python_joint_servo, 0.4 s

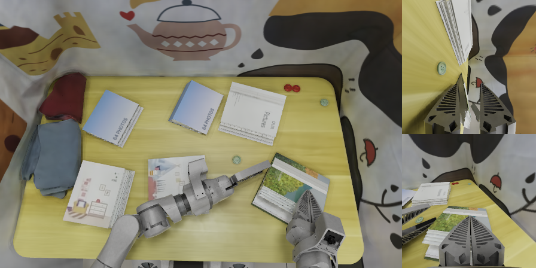R joints -125 -14 11 -159 46 -44 -46, 349 -330 65, 73 -26 -63, -36 -93 -2, 0. L joints 77 11 25 -95 -91 39 -1, 425 -210 53, 42 -90 -13, 5 -12 99, 62. Camera 278 -47 780, 33 2 -94, 2 -100 -2
right.servo_j([-2.189, -0.251, 0.188, -2.783, 0.808, -0.775, -0.796])
right.gripper.move(0.000)
left.servo_j([1.348, 0.184, 0.436, -1.653, -1.585, 0.687, -0.021])
left.gripper.move(0.062)

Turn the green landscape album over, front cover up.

right.servo_j([-2.240, -0.283, 0.039, -2.791, 0.651, -0.701, -0.813])
